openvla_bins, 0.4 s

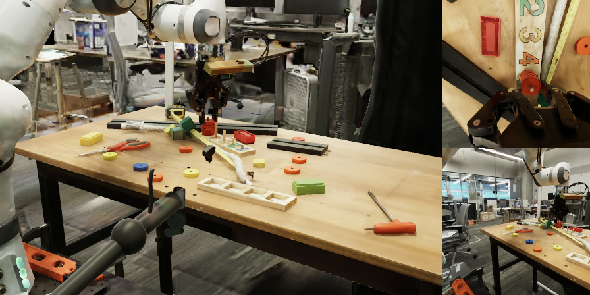R -36 -80 1502, -1 95 30, -83 16 -54, 35. Camera 437, 0 -95 -30

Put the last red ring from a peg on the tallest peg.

128 129 127 129 128 128 156
